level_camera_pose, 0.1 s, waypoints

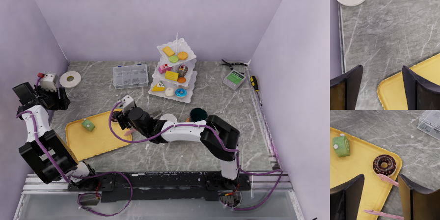R -178 796 454, -70 28 66, 68 -1 73, 55. L -461 781 516, 8 58 81, 100 -1 -10, 60. Camera 944, 2 86 52, 100 -2 0
R456699364430528566568499573055 L385695379508558581600499490060

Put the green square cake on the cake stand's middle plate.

R428704359422523559560500580055 L385695379509559581599499489061
